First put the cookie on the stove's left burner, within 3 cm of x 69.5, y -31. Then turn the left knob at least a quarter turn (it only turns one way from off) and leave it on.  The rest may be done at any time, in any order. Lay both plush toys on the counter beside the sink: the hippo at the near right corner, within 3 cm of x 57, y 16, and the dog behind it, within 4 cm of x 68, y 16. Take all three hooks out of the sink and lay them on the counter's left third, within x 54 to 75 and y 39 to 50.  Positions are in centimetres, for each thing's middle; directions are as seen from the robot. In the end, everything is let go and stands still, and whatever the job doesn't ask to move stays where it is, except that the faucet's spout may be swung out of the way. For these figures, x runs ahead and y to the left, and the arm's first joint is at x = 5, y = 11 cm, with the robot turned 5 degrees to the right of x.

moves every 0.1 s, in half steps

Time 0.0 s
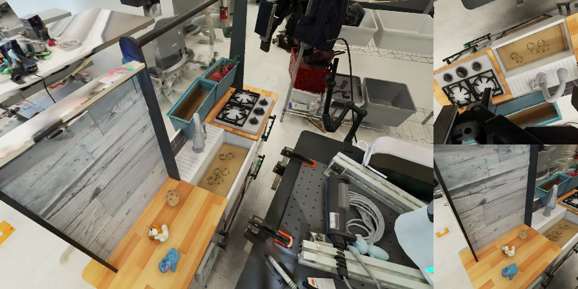C548 R535556376501599514426510433089e618457288

R486520493499502502491
R471542487499506502491
R455564478498510504494
R443578472498512504500
R437584469495512504500
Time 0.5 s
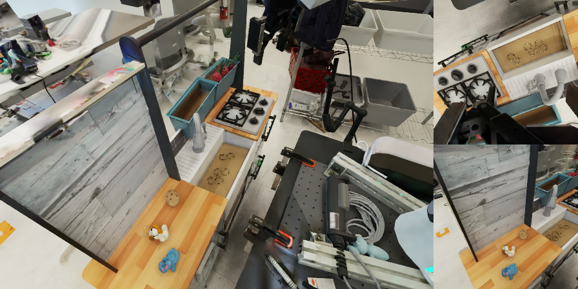C548 R530564374501599513424509436080e614457291

R450564476497510505500
R449562477497512505500
R447564476497512505500
R441572471497514505500
R450560476497512505500
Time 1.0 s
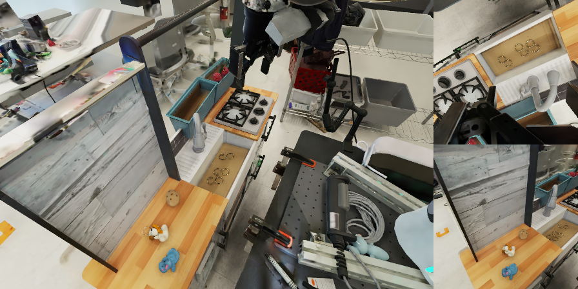C548 R522576370500599512420507440080e606458296

R448564475497512505500
R445566475497512505500
R440572473497514505500
R449560477497512505500
R446562478497512505500
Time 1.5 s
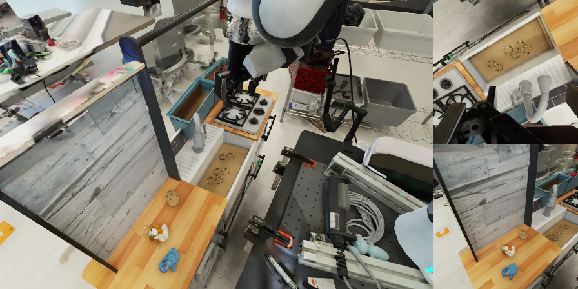C548 R514589365499599510417505444080e597461302

R442564481497512505500
R435570477497514505500
R444560482496512503500
R442564481496512503500
R440566482498512504500
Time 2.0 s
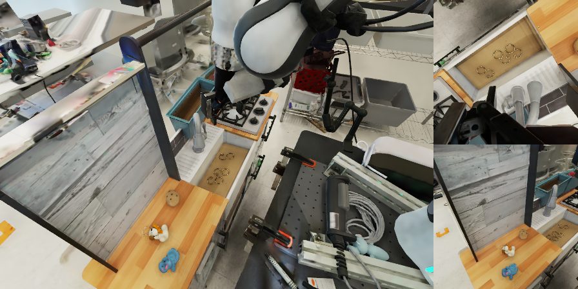C548 R507599362498600509414502449080e589464307

R434572479498514504500
R444562482498510504500
R441564483498510504500
R440568484500512504500
R435574481500514504500
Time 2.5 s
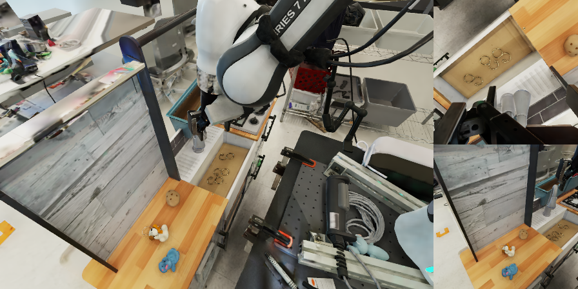C548 R497612357496600507411499455080e578471312

R445562484501510503500
R445566484499510502500
R443568488501510503500
R438574485501512503500
R447562488501510503500
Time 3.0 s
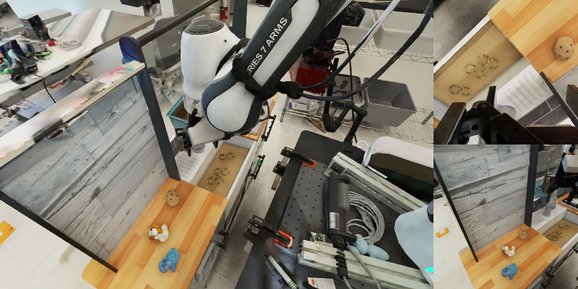C548 R489623353494600505409497459080e569478315

R446566487501510503500
R443570488501512503500
R439576488501514503500
R447564490501512503500
R445568489501512503500
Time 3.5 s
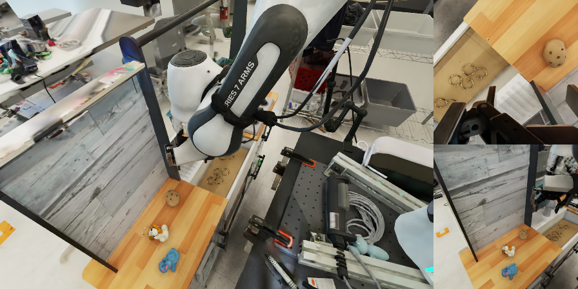C548 R480636348494600504406495465080e559488317

R441570487500512504500
R436576484500514504500
R446564487500512504500
R444568486501512503500
R445566489501512503500
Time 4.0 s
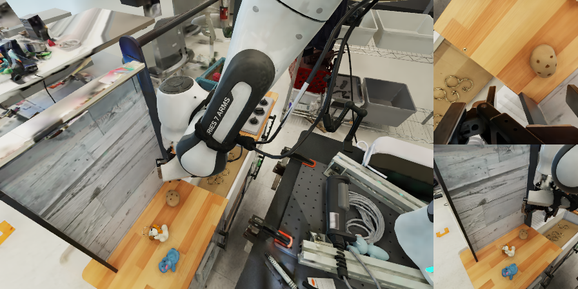C548 R472648345492600503405494470080e551499317

R445564489501512503500
R449558489500512504500
R458546494501510503500
R465538497501508503500
R470530498501508503500
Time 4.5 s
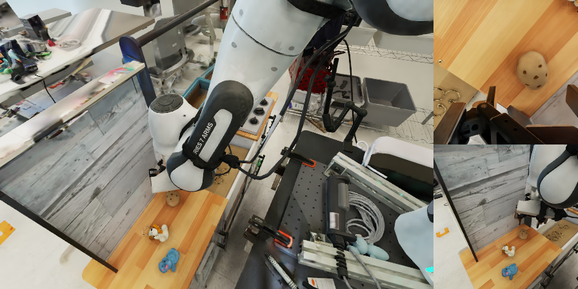C548 R466657342491600503404492474080e546508317

R473526499501508503500
R477522497501508503500
R477522497502506501500
R480520496502506501500
R480520496502506501500
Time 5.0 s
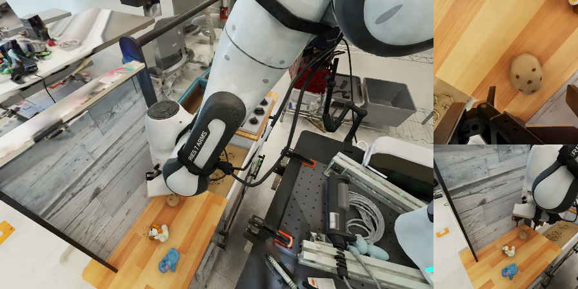C548 R463660341490600502403491476080e544512317

R483518498502506501500
R487512500
R490508502
R492504502
R495502502
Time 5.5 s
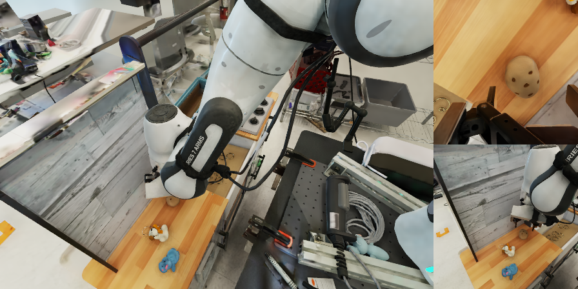C548 R462662341490599503403491477080e543514316

R495502502
R496502500
hold
hold
hold
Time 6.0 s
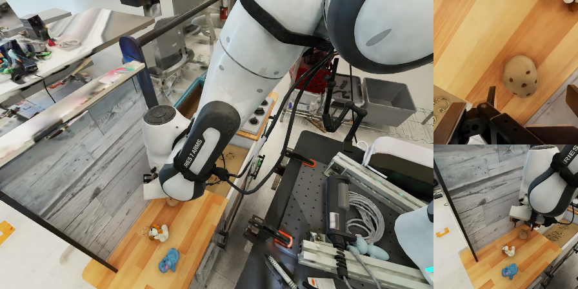C548 R461662341490599504403491478080e543515315

hold
hold
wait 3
R503516499
R504528497
R504538497
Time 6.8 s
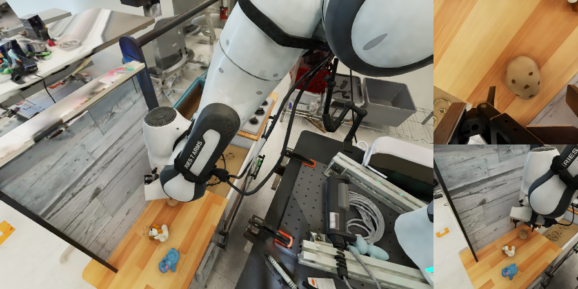C548 R461663341491599504403492478080e542515315

R501536498
R497532501
R495526502
R495522502
R495522502
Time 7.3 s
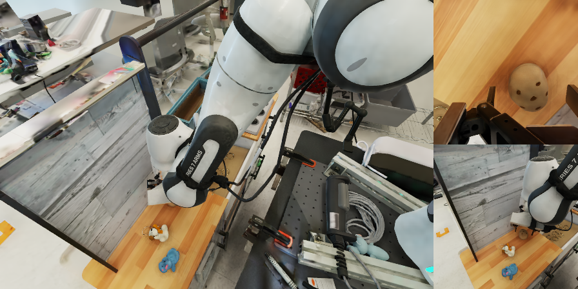C548 R462670341491600503403492478080e541520315

R496522503
R496522503
R496516503
R496510503
R495504502
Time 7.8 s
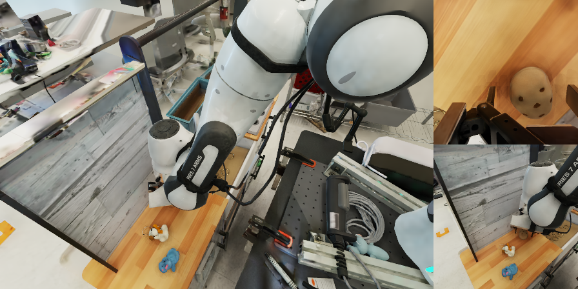C548 R462673341491600503403492478080e541523315

R496500503
R497500501499500502460
R500500500500500500460
R500500500500500500460
R500500500500500500460
